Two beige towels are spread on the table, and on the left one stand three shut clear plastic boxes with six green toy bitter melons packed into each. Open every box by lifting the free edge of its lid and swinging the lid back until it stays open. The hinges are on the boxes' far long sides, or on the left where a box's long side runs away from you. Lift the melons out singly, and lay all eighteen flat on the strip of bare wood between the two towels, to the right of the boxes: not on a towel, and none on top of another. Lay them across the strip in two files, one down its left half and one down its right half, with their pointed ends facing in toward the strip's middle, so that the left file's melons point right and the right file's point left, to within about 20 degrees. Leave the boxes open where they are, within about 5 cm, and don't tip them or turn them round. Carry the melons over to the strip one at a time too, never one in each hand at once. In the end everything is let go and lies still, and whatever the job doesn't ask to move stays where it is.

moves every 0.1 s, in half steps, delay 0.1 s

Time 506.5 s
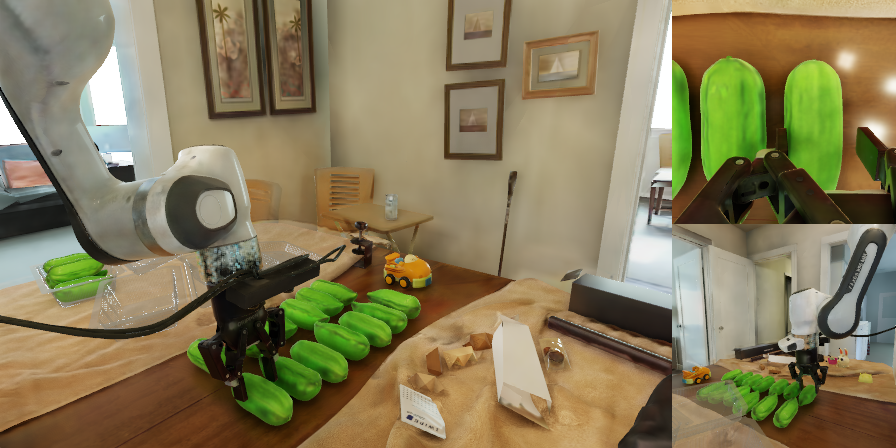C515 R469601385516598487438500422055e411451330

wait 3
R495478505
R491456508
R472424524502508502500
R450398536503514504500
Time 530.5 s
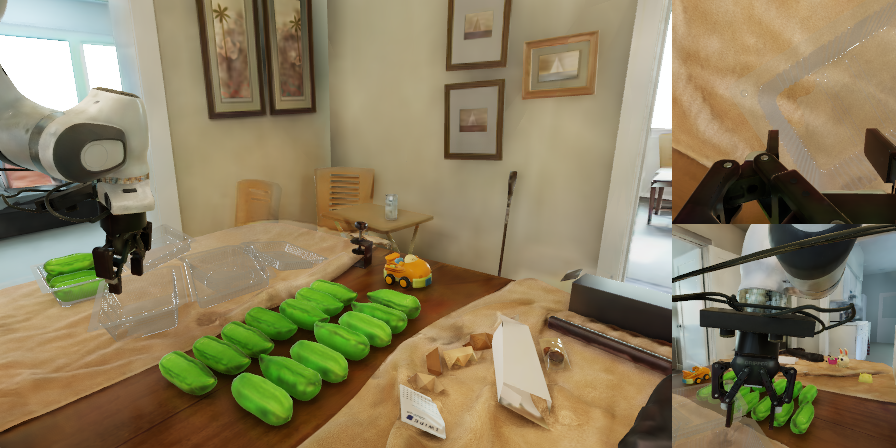C515 R398580438483598512512490599066e393449334

R437512582495476497500
R437514582495476497500
R439514582495474495500
R441516581495474495500
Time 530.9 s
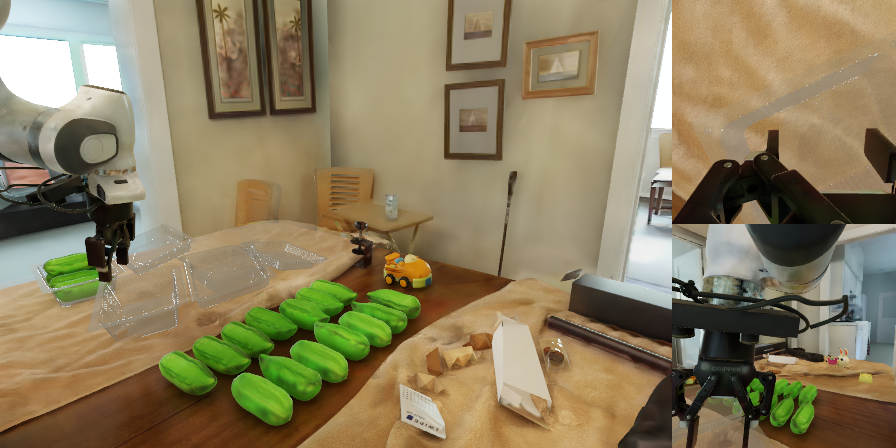C515 R388578448482598512500488599066e392452340

R439516582495472495504
R439516582495472495500
R439514582495472495500
R439514583497472495500
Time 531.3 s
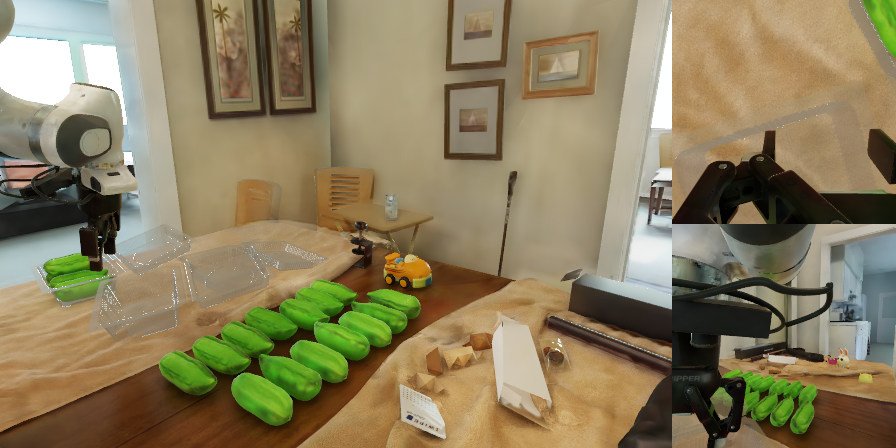C515 R377577458482598510486487598071e391456347

R439514583497472495500
R441514583497472495500
R441514583496472493500
R441514583496472493500
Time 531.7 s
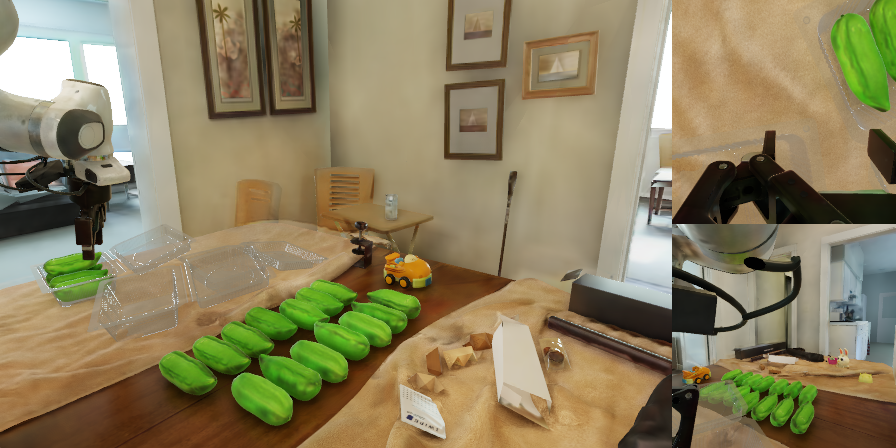C515 R367574468481598509473486595071e389461354

R441516583496472493500
R439516583496472493500
R439516585496472493500
R441516585496472493500
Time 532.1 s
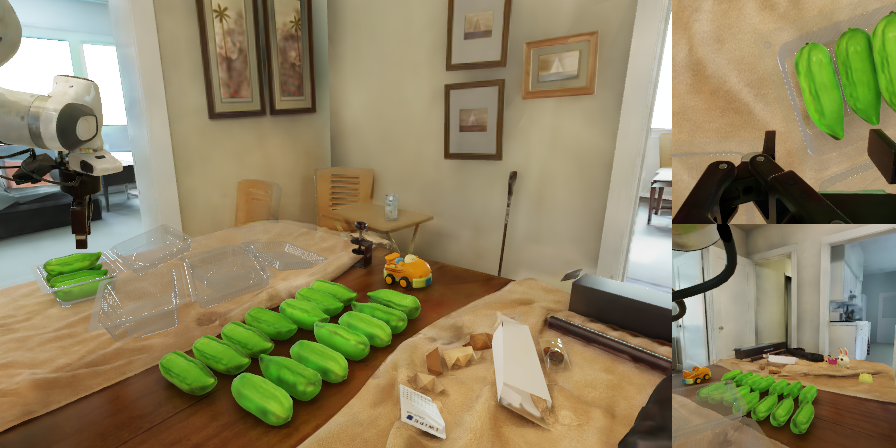C515 R356571478481598508460485590071e386467361

R443518583496474493500
R450522577496476493500
R459524569496480493500
R467528560496484493500
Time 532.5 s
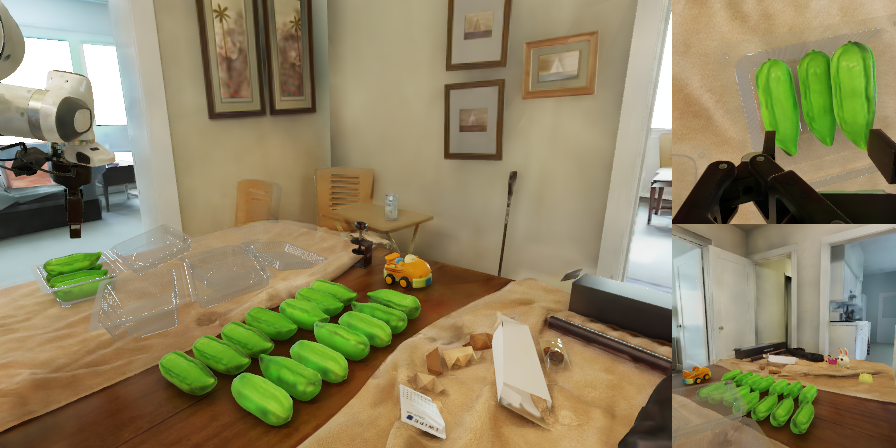C515 R347569488481598506448485584071e383476368

R476530552498486492500
R487532537496490493500
R490532531496492493500
R493530526496494493500
